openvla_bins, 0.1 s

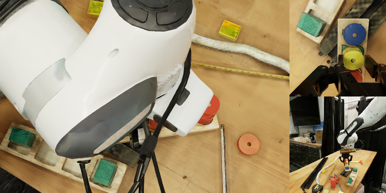R -18 38 635, -7 36 93, -16 -93 34, 35. Camera 677, 0 -27 -96

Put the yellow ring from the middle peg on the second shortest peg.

128 128 128 128 128 128 170
